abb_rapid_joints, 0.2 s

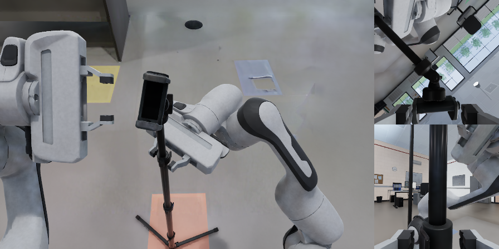R joints 149 -51 -75 -66 36 88 -20, 395 84 826, -78 63 2, 63 78 2, 44. L joints -14 0 35 -54 -102 73 -40, 385 161 1021, 0 -100 -2, 73 -1 68, 50. Camera 115 35 1288, 63 -1 -77, 0 -100 1
T_ROB_R: MoveAbsJ [148.9,-50.9,-74.6,-66.0,35.6,87.7,-19.7], vmax, fine, tool0;
T_ROB_R: g_MoveTo 44.3;
T_ROB_L: MoveAbsJ [-14.3,-0.4,34.9,-53.7,-101.6,73.2,-40.2], vmax, fine, tool0;
T_ROB_L: g_MoveTo 50.1;

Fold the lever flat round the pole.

T_ROB_R: MoveAbsJ [151.3,-51.1,-75.8,-62.7,35.4,85.0,-17.6], vmax, fine, tool0;
T_ROB_R: g_MoveTo 46.1;
T_ROB_L: g_MoveTo 50.9;
